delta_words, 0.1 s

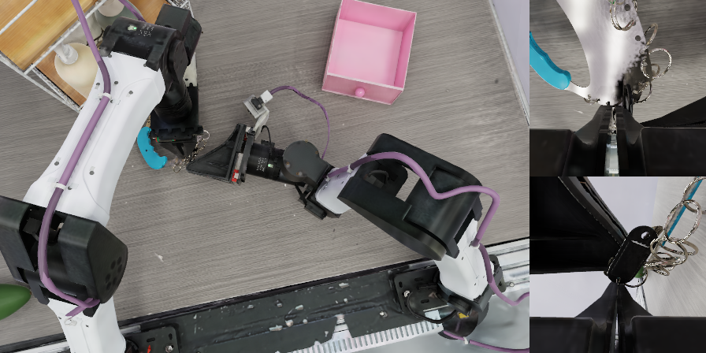R -116 648 130, -97 -3 23, -1 100 7, 2. L -136 649 161, -1 99 -11, 100 1 7, 2. Camera 745, 1 99 17, 100 -1 0

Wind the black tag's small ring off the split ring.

R near 1 ccw 1 close 2 L left 4 up 3 away 2 tipaway 1 tipright 1 close 2
